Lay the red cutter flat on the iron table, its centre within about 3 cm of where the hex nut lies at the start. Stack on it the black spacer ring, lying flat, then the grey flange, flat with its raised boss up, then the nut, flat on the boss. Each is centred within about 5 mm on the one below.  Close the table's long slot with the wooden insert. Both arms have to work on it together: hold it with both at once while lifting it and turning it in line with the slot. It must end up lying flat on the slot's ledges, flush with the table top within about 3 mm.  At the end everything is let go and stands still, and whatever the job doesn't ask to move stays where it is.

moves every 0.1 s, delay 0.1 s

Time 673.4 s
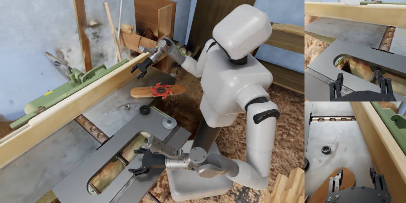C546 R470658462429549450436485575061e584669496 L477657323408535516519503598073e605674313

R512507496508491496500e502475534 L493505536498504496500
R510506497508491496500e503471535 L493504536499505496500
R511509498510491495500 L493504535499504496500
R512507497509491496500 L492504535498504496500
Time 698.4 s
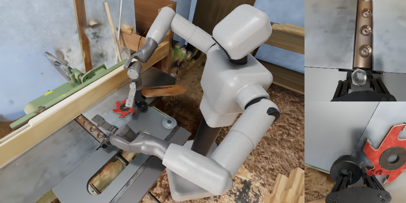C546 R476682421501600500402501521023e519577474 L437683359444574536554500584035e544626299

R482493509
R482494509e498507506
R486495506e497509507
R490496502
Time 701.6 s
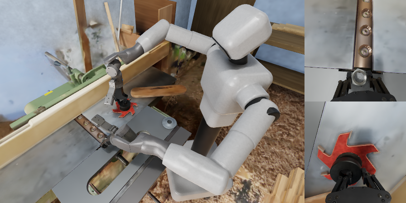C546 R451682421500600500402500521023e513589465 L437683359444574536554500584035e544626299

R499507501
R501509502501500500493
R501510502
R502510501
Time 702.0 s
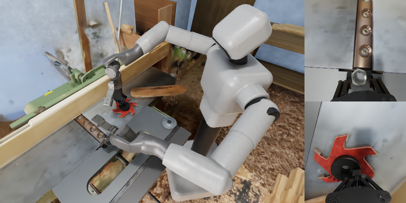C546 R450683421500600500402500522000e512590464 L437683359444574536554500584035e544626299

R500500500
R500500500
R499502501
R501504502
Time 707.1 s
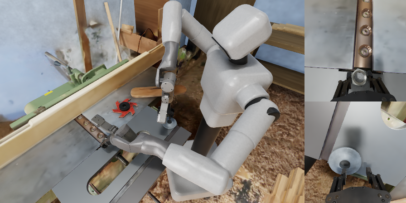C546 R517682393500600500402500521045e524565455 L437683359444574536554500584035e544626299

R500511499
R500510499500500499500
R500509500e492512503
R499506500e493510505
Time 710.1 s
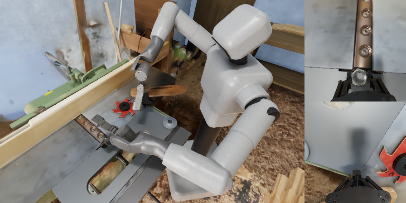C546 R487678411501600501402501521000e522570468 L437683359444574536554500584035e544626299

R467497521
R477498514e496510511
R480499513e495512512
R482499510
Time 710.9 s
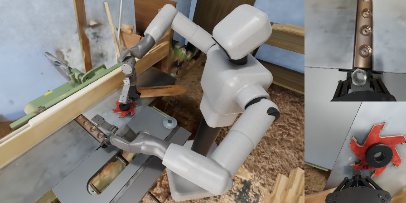C546 R470676421500600501402500521000e520573471 L437683359444574536554500584035e544626299

R495501503
R494499503
R493499504
R493500505e498507506
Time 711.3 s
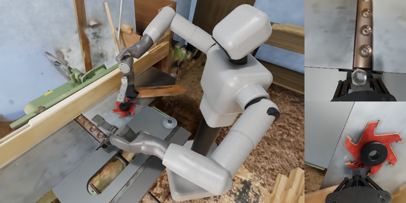C546 R468676423501600500402500521000e519576473 L437683359444574536554500584035e544626299

R494500505e498508507
R495500503
R495499503
R497500502
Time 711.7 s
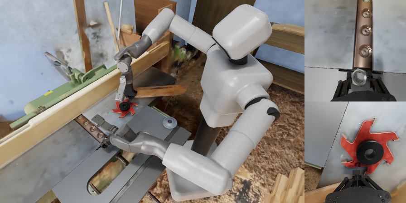C546 R466676424501600500402500521000e518578474 L437683359444574536554500584035e544626299

R499501502
R499501502
hold
hold
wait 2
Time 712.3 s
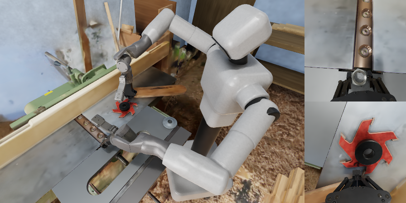C546 R465676424500600501402500521000e518578474 L437683359444574536554500584035e544626299

hold
R509500495499500500540
R519501489499500500540
R528500482499499500536
R531500480500499500516
R529500481500499500505
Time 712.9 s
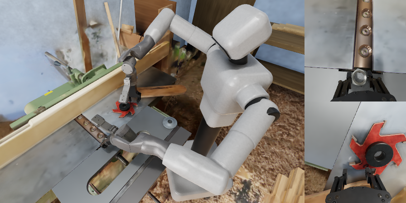C546 R474677419500600501402500522044e519579476 L437683359444574536554500584035e544626299

R529501481
R532501481e501495498
R533501480e502493494
R530500482
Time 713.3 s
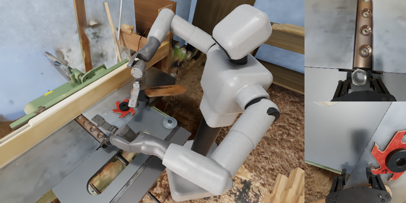C546 R485677412501600500403501522045e519579476 L437683359444574536554500584035e544626299

R531501481
R533502480e501490488
R532501480e505481481
R529500483
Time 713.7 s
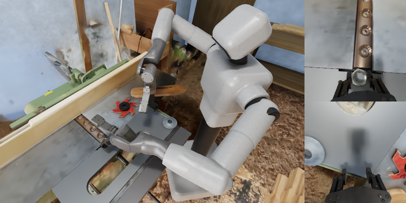C546 R498678404501600499403501522045e519577473 L437683359444574536554500584035e544626299

R529501484
R518501491e510479481
R514500493e512477479
R515500493
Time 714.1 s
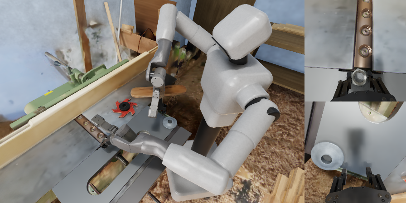C546 R508679398501600499402501522045e521570465 L437683359444574536554500584035e544626299

R516501492
R513500493
R511500494e508489488
R508500496e507490490
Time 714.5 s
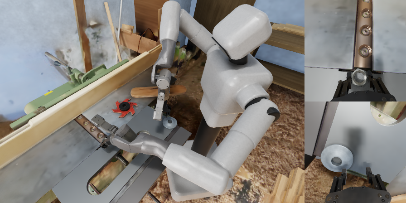C546 R513679395501600500402501522045e524565459 L437683359444574536554500584035e544626299

R506500498
R507500498
R507500497
R506500497
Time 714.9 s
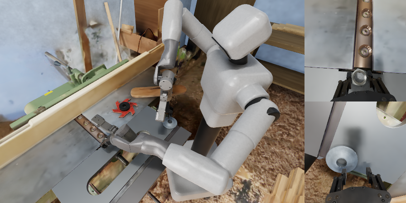C546 R516679394500600500402500522045e525563456 L437683359444574536554500584035e544626299

R506500496
R506500497
R504499498
R502499499
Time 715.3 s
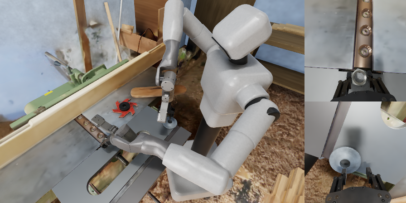C546 R518679393500600500402500522045e526563454 L437683359444574536554500584035e544626299

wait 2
R501508500
R501515500
R501514502
R501512501
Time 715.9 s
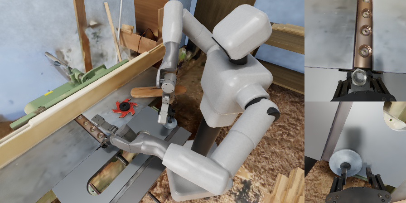C546 R518682392500600500402500521045e525564453 L437683359444574536554500584035e544626299

R500511501e491512503
R499510501e490513505
R500508499
R500507499
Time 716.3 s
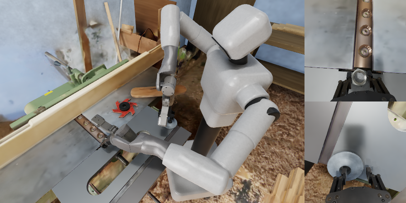C546 R518686393500600500402500521045e522568453 L437683359444574536554500584035e544626299

R499506499
R499506501
R498505501e494510505
R499505501e493510506
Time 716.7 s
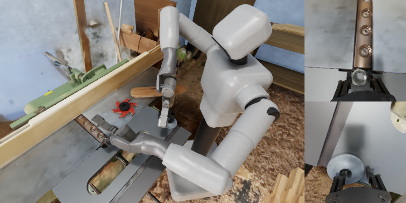C546 R518688392500600500402500521045e521570453 L437683359444574536554500584035e544626299

R500503499
R499502499
R499501499499500500460
R499501499499500500460
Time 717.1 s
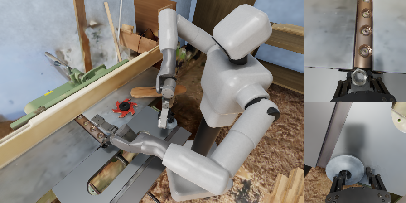C546 R518689392500600500402500521039e520572454 L437683359444574536554500584035e544626299

R500501500500501500468
R500501501500500500469
R500501501500500500469
R500501501500500500469
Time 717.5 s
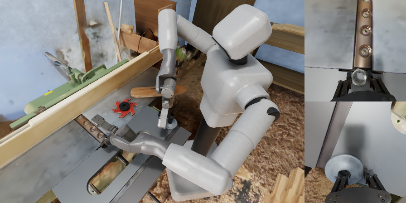C546 R518690392500600500402500521032e520572454 L437683359444574536554500584035e544626299

hold
R499489502
R498477502
R485477506
R473484512
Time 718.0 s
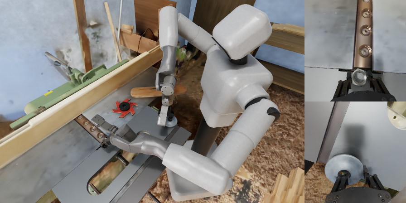C546 R517685394500600501402500521032e521570457 L437683359444574536554500584035e544626299

R468488516e503496518
R470491515e504495513
R467492517
R467494518
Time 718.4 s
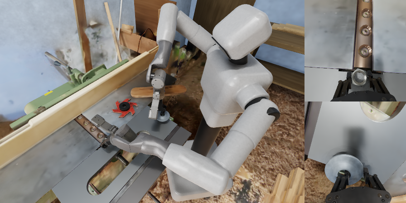C546 R503681402500600500402500520032e521569464 L437683359444574536554500584035e544626299

R479496511
R479496511e503495502
R473495514e504495502
R464493519
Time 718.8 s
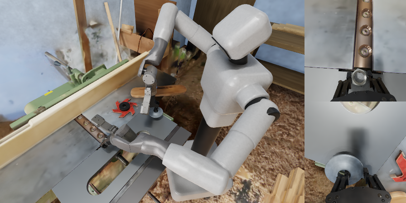C546 R496680407501600500402501520032e521570468 L437683359444574536554500584035e544626299

R477495511
R477495511
R472495514
R466494519
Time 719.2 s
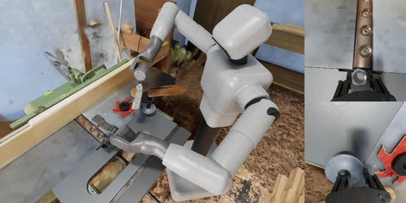C546 R485679413501600500402501520032e522570469 L437683359444574536554500584035e544626299

R478495512e497508509
R480495510e496511511
R481496508
R479495508
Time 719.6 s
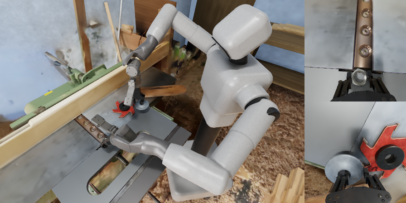C546 R476678419501600500402501521032e521573472 L437683359444574536554500584035e544626299

R483496508
R486497506e497509507
R490497504e496511509
R494497501
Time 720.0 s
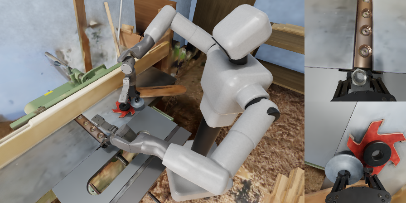C546 R470678423500600501402500521032e520575472 L437683359444574536554500584035e544626299

R493496501
R492496502
R493497502e498506505
R494497502e498508506
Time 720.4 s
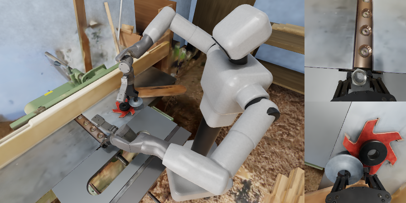C546 R467677424500600500402500521032e519577474 L437683359444574536554500584035e544626299

R494497500
R494496500
R496496499
R499497499
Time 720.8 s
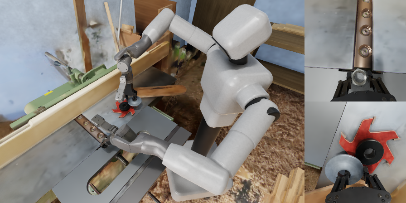C546 R466677425500600500402500521032e519579475 L437683359444574536554500584035e544626299

R499498499
R499498499
R499498499
R499498499
R499498499
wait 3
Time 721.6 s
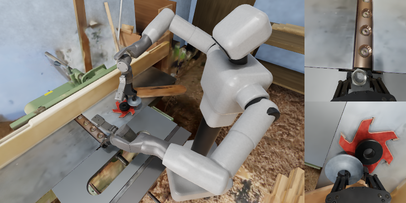C546 R465676425500600500402500521032e518579474 L437683359444574536554500584035e544626299

hold
R490501498
R480502495
R474504495
R475505496e490518484
R478505497e491518488
